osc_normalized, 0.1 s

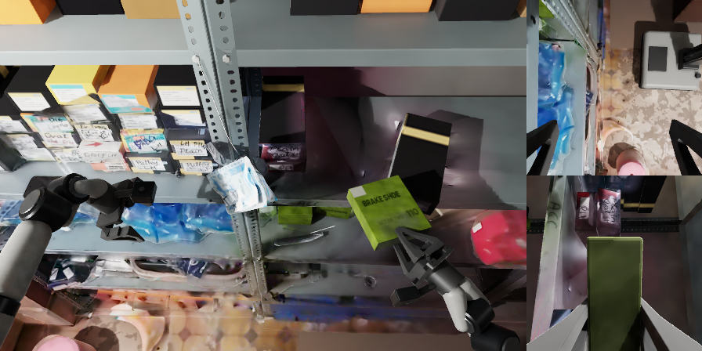R 443 -283 109, 75 66 -1, 1 0 100, 36. L 467 274 81, 2 -44 -90, -100 -5 0, 89. Base. Camera 86 -53 816, 57 7 -82, 7 -100 -4

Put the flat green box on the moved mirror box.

[0.056, -0.055, 0.016, 0.000, -0.001, -0.064, 1.00, 0.000, 0.000, 0.000, 0.000, 0.000, 0.000, -0.98, 0.000, 0.000, 0.000]
